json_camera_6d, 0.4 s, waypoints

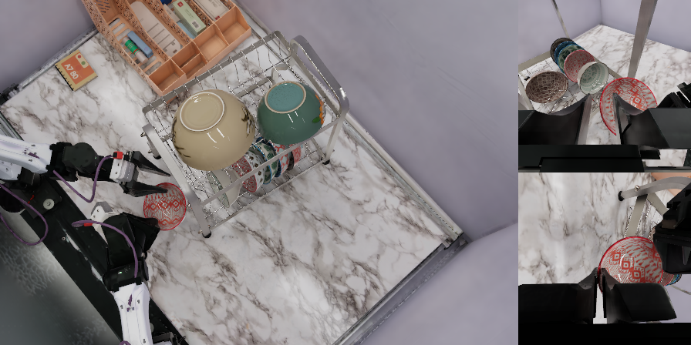R -272 125 1482, -5 -49 87, 50 -77 -40, 5. L -232 24 1437, 98 18 1, -17 96 -23, 37. Camera 1592, 0 -25 -97
{"right": {"position": [-0.272, 0.125, 1.482], "rotation": [-0.864, -0.415, -0.284, 0.500, -0.767, -0.401], "gripper": 0.005}, "left": {"position": [-0.232, 0.024, 1.437], "rotation": [0.052, -0.229, -0.972, -0.174, 0.956, -0.234], "gripper": 0.037}}

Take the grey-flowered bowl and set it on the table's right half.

{"right": {"position": [-0.278, 0.158, 1.480], "rotation": [-0.824, -0.475, -0.310, 0.561, -0.764, -0.321], "gripper": 0.000}, "left": {"position": [-0.267, 0.007, 1.447], "rotation": [0.138, -0.394, -0.909, -0.106, 0.906, -0.409], "gripper": 0.044}}
